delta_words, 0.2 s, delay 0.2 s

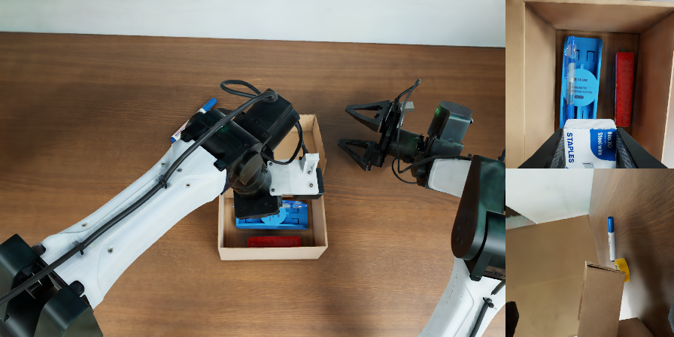R 204 721 410, -90 14 42, 5 98 -21, 98. L 40 651 233, 31 95 5, 8 3 -100, 30. Camera 811, 2 91 40, 100 -2 0

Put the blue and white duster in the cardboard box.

R tipaway 0 open 1 L right 35 down 41 near 1 tipnear 1 cw 5 tipright 1 close 30
